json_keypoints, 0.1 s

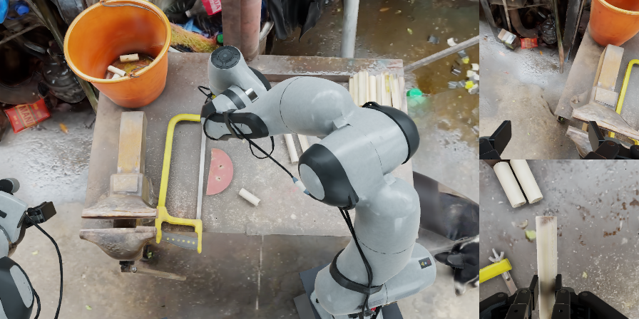R 558 -149 75, 0 0 -100, -66 -75 0, 23. L 344 355 397, 47 -2 -88, 1 -100 3, 90. Camera 3 -8 1372, 31 -10 -95, -30 -95 0
{"right": {"points": [558.6, -148.7, 194.7, 572.6, -132.7, 74.6, 544.3, -164.6, 74.7]}, "left": {"points": [288.3, 357.8, 503.2, 344.9, 300.3, 398.8, 343.6, 409.9, 395.4]}}

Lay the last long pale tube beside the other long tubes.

{"right": {"points": [558.3, -150.2, 192.5, 564.6, -142.5, 72.5, 551.5, -157.5, 72.5]}}
